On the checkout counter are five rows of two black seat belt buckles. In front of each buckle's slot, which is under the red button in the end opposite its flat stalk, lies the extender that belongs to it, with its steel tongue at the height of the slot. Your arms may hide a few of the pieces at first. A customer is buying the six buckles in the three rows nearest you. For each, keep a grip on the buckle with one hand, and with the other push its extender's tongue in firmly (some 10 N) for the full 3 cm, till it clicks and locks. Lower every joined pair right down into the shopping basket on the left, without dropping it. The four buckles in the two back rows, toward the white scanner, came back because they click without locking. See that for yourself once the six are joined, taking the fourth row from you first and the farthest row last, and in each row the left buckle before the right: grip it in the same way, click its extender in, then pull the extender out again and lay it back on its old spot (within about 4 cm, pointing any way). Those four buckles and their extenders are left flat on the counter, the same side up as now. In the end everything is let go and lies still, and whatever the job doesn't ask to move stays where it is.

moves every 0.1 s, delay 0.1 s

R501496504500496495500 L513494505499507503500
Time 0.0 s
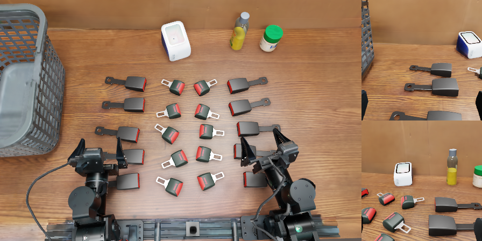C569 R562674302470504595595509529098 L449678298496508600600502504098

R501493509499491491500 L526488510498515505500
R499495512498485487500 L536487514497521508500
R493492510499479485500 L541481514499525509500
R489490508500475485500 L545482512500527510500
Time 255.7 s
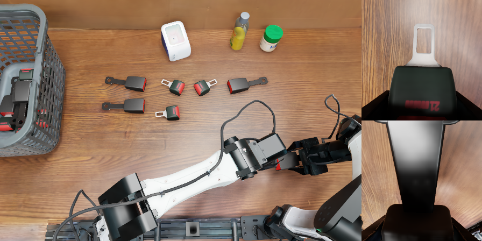C569 R591699289454589503520513403049 L547688290517594531510529405051

R512502499499500494490 L496492504
R507502498498500496490 L498497502
R504501499
R502500500
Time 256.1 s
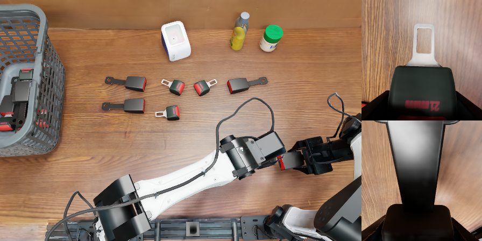C569 R595699289460592502521512403049 L546686291517593533511531406051

hold
hold
hold
R498499516501500499490 L497498509499503496490
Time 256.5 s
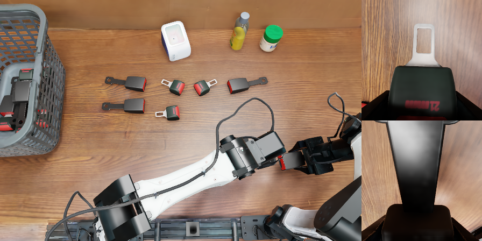C569 R595699289461592502521511403049 L546686291517593533511532406051

R497499531502499497490 L493496518498506492490
R496500532502499498490 L492495518498507492490
R486502531 L492499517496510492490
R479503530 L495505517495513491490
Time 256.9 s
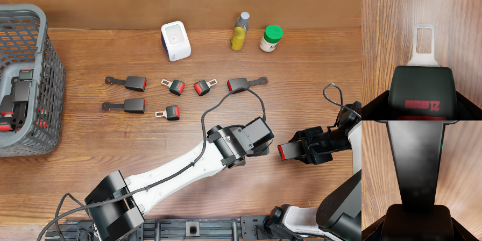C569 R596698298465593505523514404049 L543685299523591533511532406051

R474503535499500502490 L492511520493515491490
R481502525 L495509510494513494490
R480502525499502502490 L499511510494514493490
R477503528 L501515514493515491490
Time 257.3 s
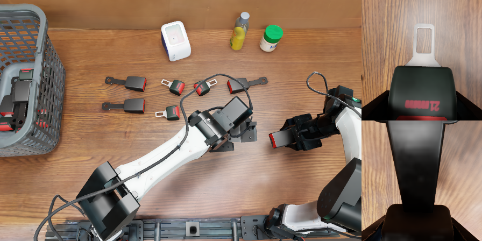C569 R590699307465594505524514404049 L538687308531591528505527404051

R475503533500501502490 L499519517492515492490
R474503534 L497520521491515492490
R474503534 L501518523492517490490
R474503533499501502490 L505508525494517487490
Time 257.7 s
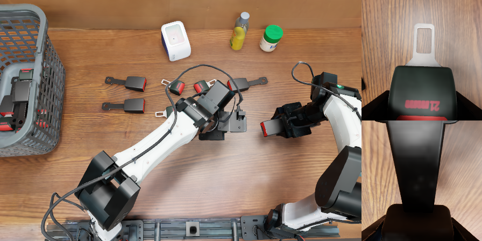C569 R584699318466594505524514404049 L534691316539590519498522402051

R474504534 L505503527495517485490
R473505535500500502490 L504505526495518485490
R473506538 L501511525493518486490
R479505525 L504510514494515489490
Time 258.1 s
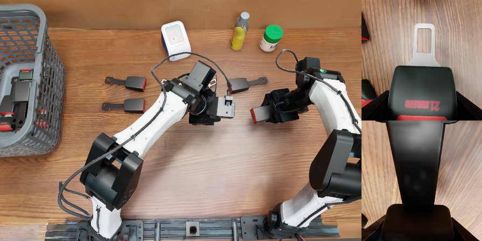C569 R577700330466594505525514404049 L531693327550586510489518402051

R480506525499500501490 L505511515494515487490
R479508528499500500490 L504511520494516485490
R476511533 L501514526494516484490
R477520523497499499490 L498526522493514486490
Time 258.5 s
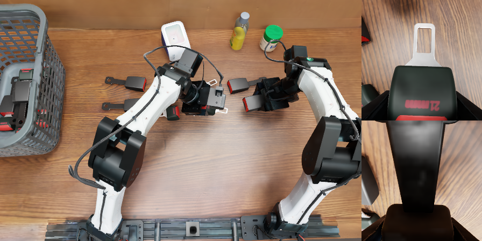C569 R571702340466594506525515404049 L527698335557582499479513403051

R481528516496500499490 L502532516494514487490
R487525509496500499490 L507527508495512489490
R491525500494500500490 L509527499494508492490
R493523494493500501490 L510523493494505494490
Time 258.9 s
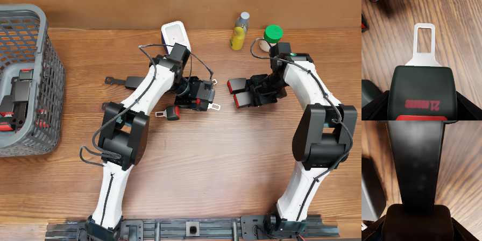C569 R566709345466594502525511404049 L524708341561579489471509405051

R494522492493499501490 L509522491493503496490
R494517493495499501490 L508518491493503496490
R493515492495499501490 L508520490492502496490
R493514491495499502490 L508520490493502497490
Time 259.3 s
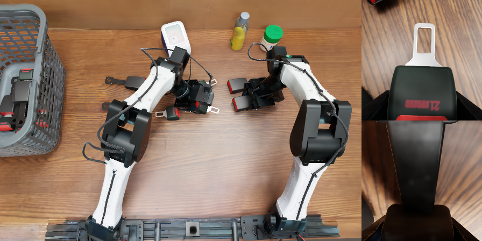C569 R566714344466594498524506403049 L524712340560579486469507405051

R493517490494499502490 L508519490493502497490
R492518489494499502490 L508519489492502497490
R492514490495499502490 L507517490493501497490
R492513490495499502490 L508516491494501497490
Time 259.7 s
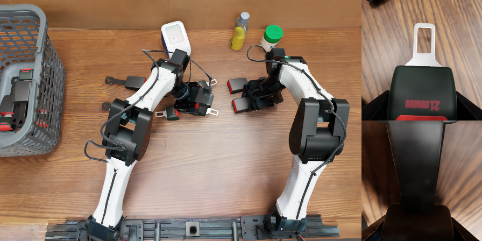C569 R566716343466594495524504403049 L524715340559579484468504405051

R492514489494499502490 L507516489493501497490
R492516487494498503490 L507519488492501497490
R492515487494498503490 L507520488492501498490
R492512488495498503490 L507519488492501498490
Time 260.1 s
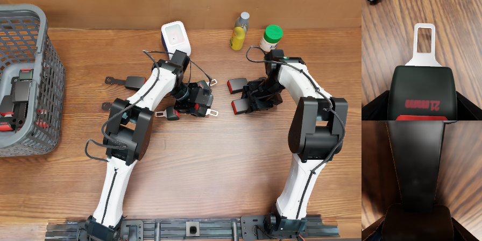C569 R566718343466594494524502403049 L524717339559579483468503405051

R492511489495498502490 L507515489493501497490
R492510489496498502490 L507513490494501497490
R493510490496498502490 L507512490494501497490
R493510489496498502490 L507512490494501497490
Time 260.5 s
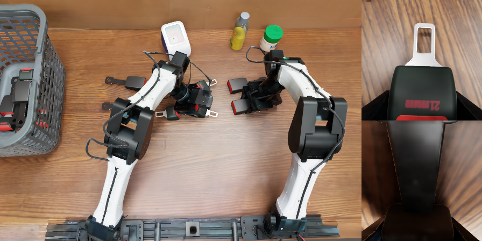C569 R566719343465594493524502403049 L524718339559579482468502405051

R493510489496498502490 L505510491494501497490
R493510489496498502490 L503509493496500498490
R494510489496499501490 L502509495
R496510490496499500490 L500509496
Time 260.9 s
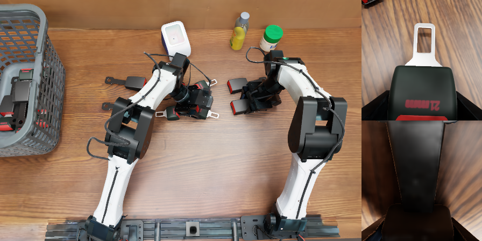C569 R565719342464593493524502403049 L525719338562576479468500405051

R497510490496499499490 L499509496
R498510491496499499490 L499509497
R498510491496499499490 L499509497
R501498494500498498490 L500493499502500501490
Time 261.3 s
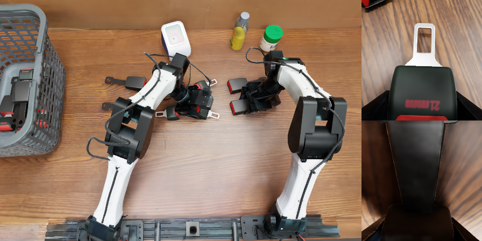C569 R565719342463593493524502403049 L525719338563575479468500405051

R504486498504499496490 L501477502506500500490
R504484498504499496521 L501475502506500500517
R504482501505499496521 L501473503506500501517
R505465507510499496514 L503454508511500498513
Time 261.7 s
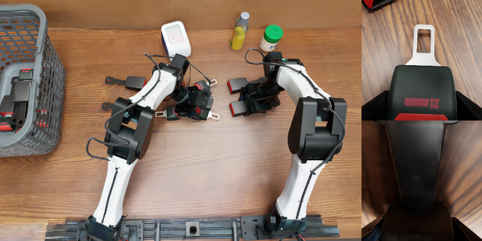C569 R564718341463593493524502403061 L525719337563575479468500405060

R506452509513500496500 L504436512515500496500
R505442509516498496500 L502419515515497495500
R505457506512498496500 L502429513513497495500
R503459506513496495500 L500429514512494495500
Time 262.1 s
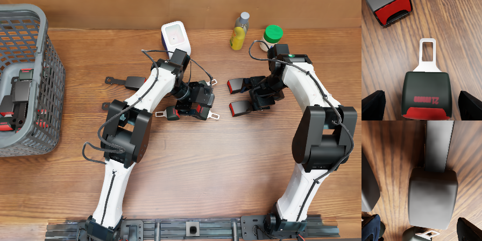C569 R564706343463593503525513404068 L526710338564575484468506405066

R500471505512492494500 L493443514504488496500
R496475505513488493500 L487450514498482498500
R494484502512486493500 L483460513494479498500
R494492499511485492500 L478468514492476498500
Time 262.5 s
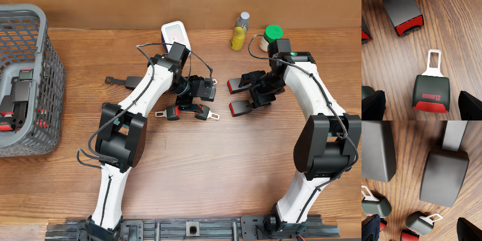C569 R560699344463593508533521408068 L525702340566575489477505403066

R495494501512484492500 L476470514490475499500
R495492504514484492500 L478469516491474499500
R494489507516483492500 L479466518492474499500
R494489506516483491500 L478467518493473499500
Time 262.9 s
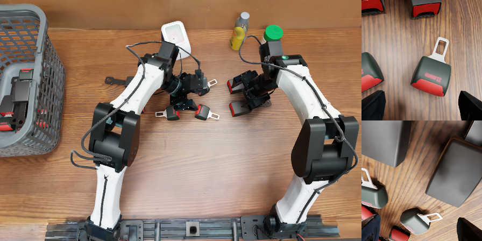C569 R555700344464593511549529418068 L519702342566575492501489401066

R493489507516483491500 L476467519493473500500
R494490507516484491500 L475468518493473500500
R494490507516484492500 L476468519493473500500
R494489506516484492500 L476468518493473500500
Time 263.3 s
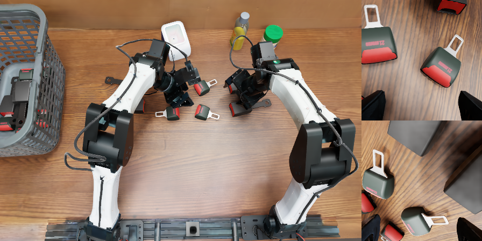C569 R550699346465592518564538433068 L513702345566575499525476406066

R494489507517484492500 L477468518493473500500
R494489507517484491500 L476467518493472499500
R493489507516484491500 L476466518493472499500
R493489508516484491500 L475466518493472499500
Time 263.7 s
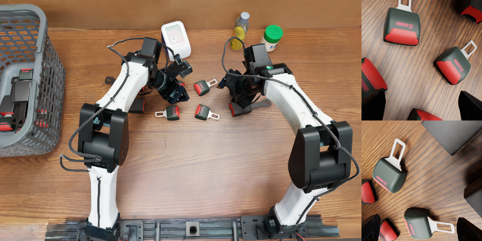C569 R545699347464590524575544451068 L507702349564577504548465420066

R493489508517483492500 L476463520494472499500
R493488508517483492500 L476460522496472499500
R492488508517483492500 L475456524497471499500
R491487508518483492500 L475452525498471499500
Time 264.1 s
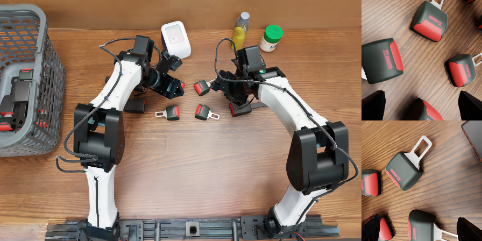C569 R539699349462588530584546472068 L501702351561578509567455441066

R491488507517483493500 L475454524497472500506
R491488506516484493500 L475458523497472500506
R490489507516484494500 L475465521496473500500
R489491506515484494500 L474471519494473500500
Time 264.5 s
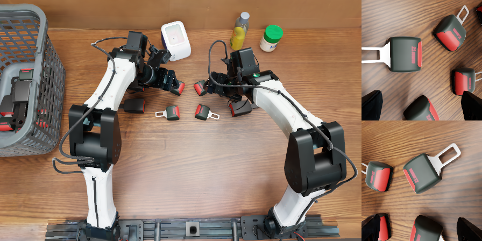C569 R534698351459584534589545495068 L495700355557581514579450466071

R489495505514484494500 L474474519494473501500
R489500505513484494500 L475480519493473501500
R489503505512484494500 L474482518492473502500
R489506505512483494500 L473482518492472501500
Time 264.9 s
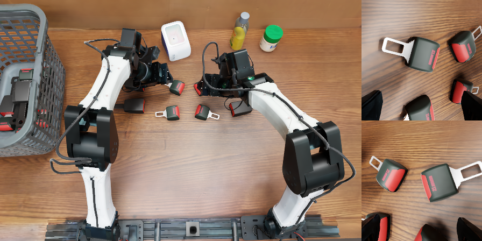C569 R529697352456581538590542516068 L490699357553583517585448492071

R488507506512483494500 L472482518492472502500
R488507505512483493500 L472481517492471502500
R487501507514483494500 L472481518493471502500
R485496511515483494500 L472481517493471502500
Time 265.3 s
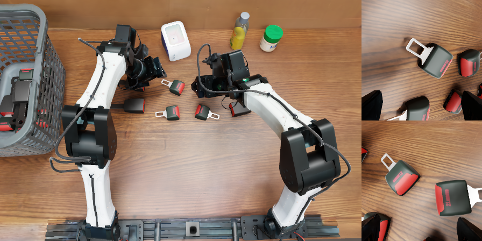C569 R523697354451577540586535537068 L485698359547586518584450521071

R484492513516483495500 L471482516493471502500
R483488516518483495500 L471483516493471502500
R482484518519483496500 L471483515493471502500
R482485516518483496500 L471482515493471502500
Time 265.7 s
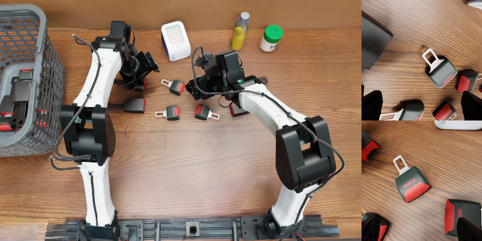C569 R518697356446574541579526556068 L479698361541589518576455547071

R483489514517483495500 L471482514494471503500
R483492513517483495500 L471482515494471503500
R483492514517483496500 L470483513494471503500
R483491513517483496500 L470484513494471503500
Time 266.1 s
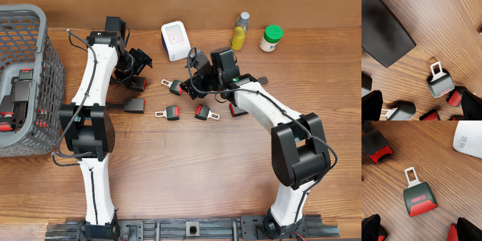C569 R512696357441570541567514573068 L474697362535592517561464570071

R483492513517483496500 L469485512494470503500
R482493513517483496500 L470486512494470503500
R482499514517484496500 L471493511494471502500
R483504514516484497500 L472500511493472502500
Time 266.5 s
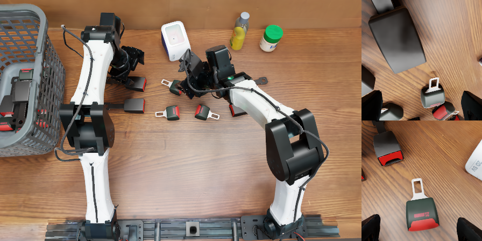C569 R507696359436566539553501585068 L468698364531594515541473587071

R489504512512489497500 L477498508496479502500
R495506510507494498500 L483499508499486502500
R497504510504497499500 L488496506501491502500
R498504510 L489498505500494502500
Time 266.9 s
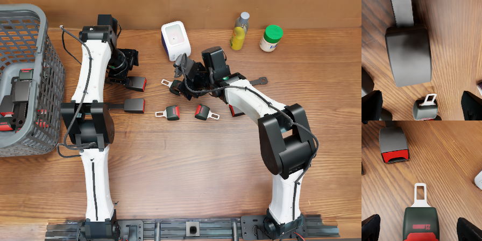C569 R503700360433565536543494590068 L465702365529595511524481595071

R499505510502500500500 L489501504500495502500
R500504510 L489501505501496502500
R500504510502501500500 L489496504501497502500
R500504510501501500500 L489497504501497502500
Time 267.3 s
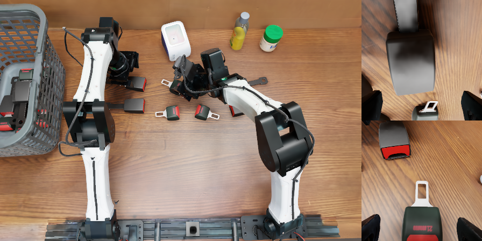C569 R503703360433565535541494591068 L465705365529595509522484596071

R500505510 L489498504501497502500
R500502510 L489494505502497502500
R500498510 L490489505503497502500
R501495511503501500500 L490488506503497502500
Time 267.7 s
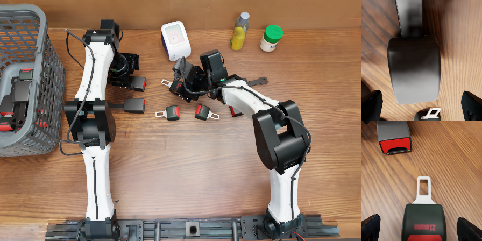C569 R503706360433566533541496591068 L465708365529596507522486597071

R501495510 L490488505503497502500
R501495510 L490487506504497502500
R501495510 L490486506504497502500
R501497509 L490486505504497502500
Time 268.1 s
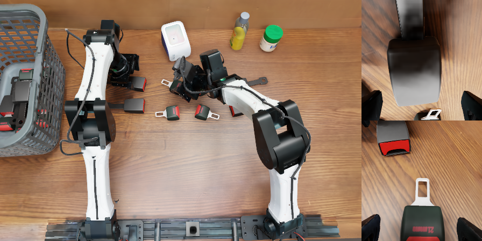C569 R503706360433566534541495591068 L465709365529596507522487597071

R502499506 L491486505504498502500
R503500504 L493487505504498502500
R502500503 L496487504503499501500
R501500502 L498487503503500501500
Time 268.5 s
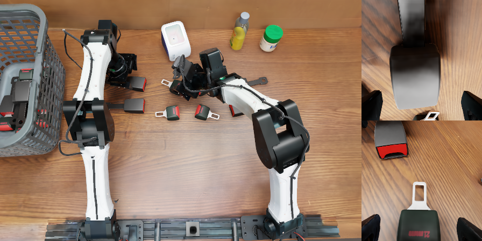C569 R502705361433565534541494591068 L463709365528596508520486597071

R501500502 L499487503503500501500
L499490502
L500491501
L500494501
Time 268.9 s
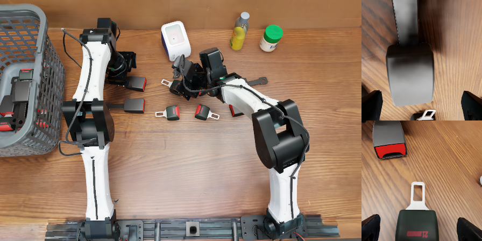C569 R502705362433565535541494591068 L463707366527596510519484597071

L501497500
hold
hold
hold
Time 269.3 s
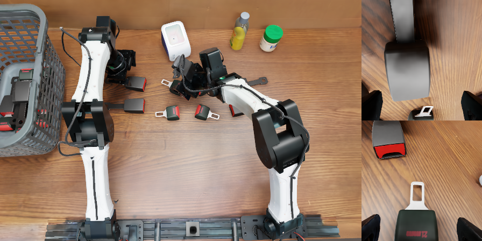C569 R502705362433566535541493591068 L463705367527596511519483597071

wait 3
L500502499
L500502499
L500502499
L500502499
R501497503501501500500 L499499498
R503493506502503499500 L497497497499500502500
R503507503499503498500 L497512495496500502500
R503522500496502497500 L497526495494500502500
R503522498495501498500 L499526496495500501500
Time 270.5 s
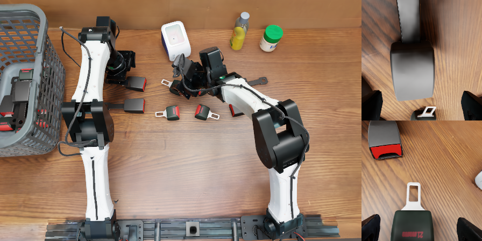C569 R503705363434566537542492590068 L462705366526596510520485597071

R503522497495501498500 L499531495493500500500
R502515497496501499500 L500537492491500500500
R502515497496501499500 L500542492490500500500
R502518496496501499500 L500541493491500500500
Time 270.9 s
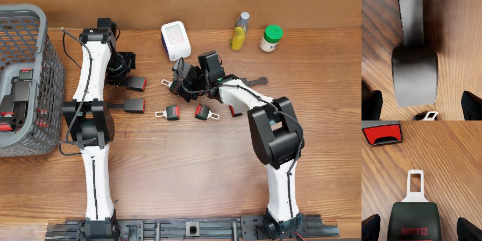C569 R503712362436569534543495590068 L462708365525596508520487597071

R502518496496501499500 L500538493492500500500
R502518496496501499500 L500536493493500500500
R503519495495501498500 L500537492492500500500
R504521494495501498500 L499541490491500500500
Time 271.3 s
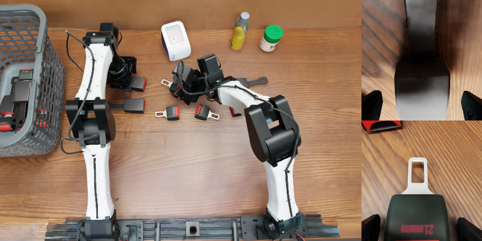C569 R503717362437570532543497590068 L462713364525597504520491598071

R505527491494501497500 L499545489490500501500
R507534488492501495500 L498543489491500501500
R507534487492501495463 L498535491493500501460
R508533487492502496463 L498533491493500501460
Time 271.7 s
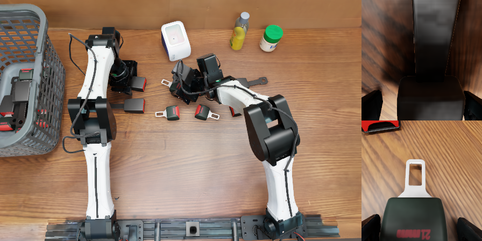C569 R503717363437570533542496591059 L462718363525597500519495598061

R508532485491502496481 L499533490492500501479
R508532484491502496481 L499533490492500500482
R509532485491502496481 L499533491493500501482
R509532485491502496490 L499533491493500501481
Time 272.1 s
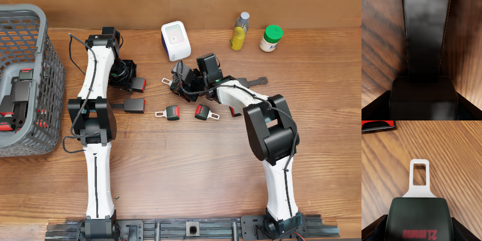C569 R503717363437570533542495591051 L462718364525597501519494598049

R507512489495502498490 L499510496498500500490
R504492493498502500490 L499488502503500500490
R502474496502501502490 L501466506508500499490
R501455500505501504490 L502445511513501499490
R499439499508501505490 L503432507514500498490
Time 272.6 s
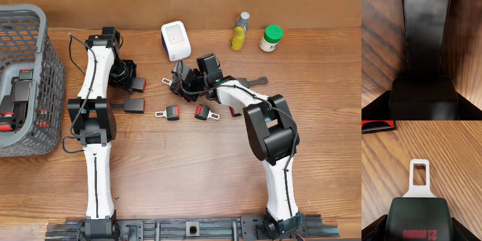C569 R503717363437570533542495591051 L462718364524597501519494598049

R497428497510500506490 L504421504516500497490
R494437484507498503490 L504426489515499495490
R491453471504496499490 L503439477514499494490
R489467463502495496490 L502452464509498493490
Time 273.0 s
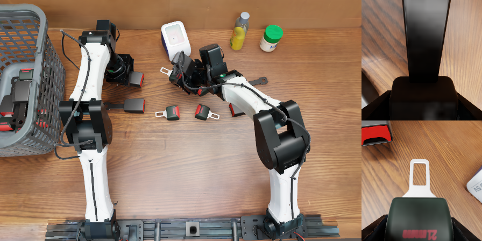C569 R502700363435565539542489590051 L461705362524597511519485597049

R484476459502493495490 L500463460508497493490
R485478459503493495490 L498469461508496493490
R487478460504493495490 L498471460509496494490
R493481471504496497490 L501472474508498494490
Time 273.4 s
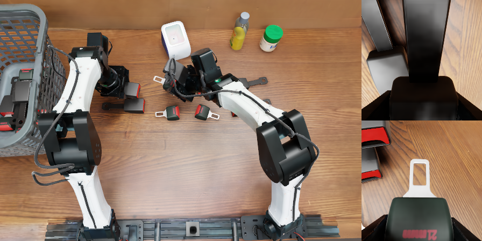C569 R497696352436569534535487593051 L459701348526596514515482597049

R493482471504496497490 L501473475508498494490
R493484468503496496490 L501477473509498494490
R490484461503494495490 L500479462509497494490
R492483470504495497490 L501477475509498495490
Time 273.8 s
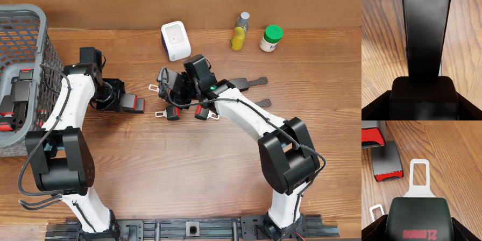C569 R493694344438571532530484594051 L457700336526595517512479597049

R493483470504495497490 L502477476509499495490
R494485468503496496490 L501480474510499494490
R491485461503495495490 L500483463509499494490
R493485470503496497490 L501483476508500495490
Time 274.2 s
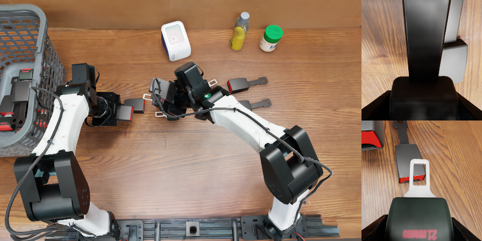C569 R489692335439574529523481595051 L455699325527594521508476597049

R494485471503496497490 L502483477509501495490
R495487468503496496490 L502485473510501495490
R492486461503495495490 L500487463509500495490
R494486469503495497490 L502486477509501495490
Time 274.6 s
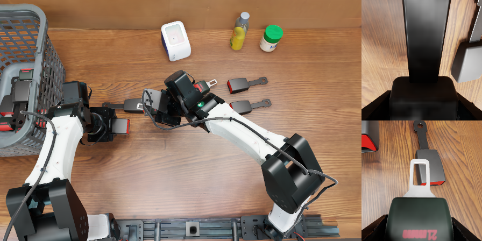C569 R485691327441576527517479596051 L453698313527593525504473596049

R494482473504496498490 L502487479510502495490
R494481472504497497490 L503489473509502494490
R490477467505496497490 L502490464508501494490
R491477475504497500490 L504489477508502495490
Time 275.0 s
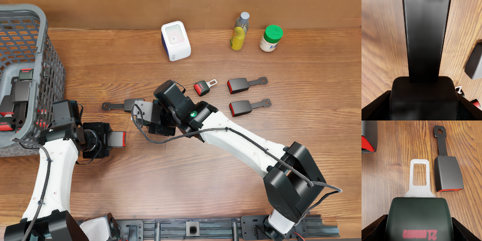C569 R481690318444579525510476597051 L451698302528592529499470595049

R490473476505497501490 L502490478508502495490
R488471473504498500490 L499491474509502494490
R483467467505497500490 L497491466509501494490
R480469464505496500490 L492489471511502494490
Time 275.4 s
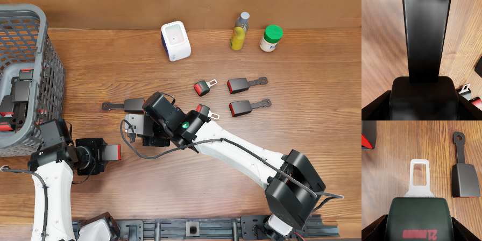C569 R477689308447582523503475597051 L448697291528591532494469595049

R482475464504496498490 L487487478512504493490
R484481464503497497490 L484487483513505493490
R482484465503497497490 L482486486514506494490
R482487465503497496490 L478485490515507496490
